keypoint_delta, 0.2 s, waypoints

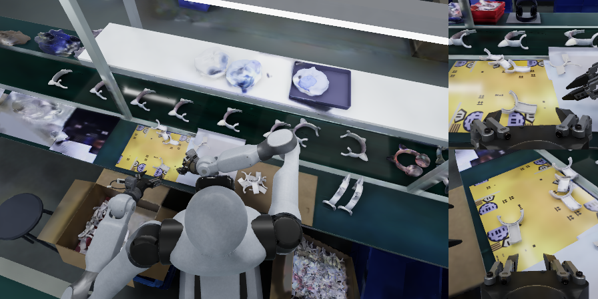R -237 1201 623, -55 74 38, 66 10 75, 43. L -355 1152 562, 20 58 79, 97 -2 -23, 90. Camera 1271, 0 85 52, 100 0 0

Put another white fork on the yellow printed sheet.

R528491487507508502512508498
